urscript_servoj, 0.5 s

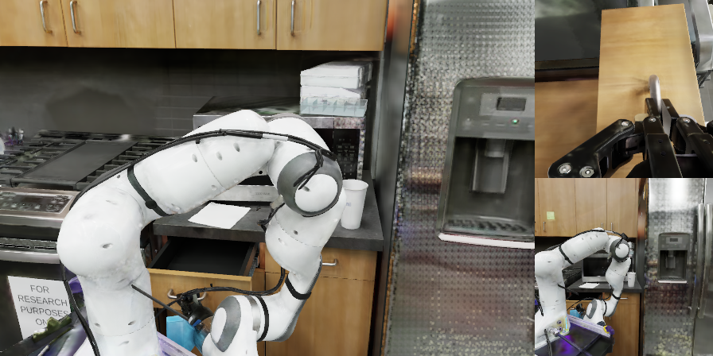R joints -48 61 15 -145 78 112 -107, 281 160 -96, 36 93 -6, 9 3 100, 10. Camera -383 -598 608, 76 55 -35, 59 -81 0
servoj([-0.8391, 1.0678, 0.2670, -2.5223, 1.3676, 1.9627, -1.8679])
rq_move(226)

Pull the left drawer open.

servoj([-0.8557, 1.0573, 0.2206, -2.5476, 1.3152, 1.9495, -1.9024])
rq_move(255)
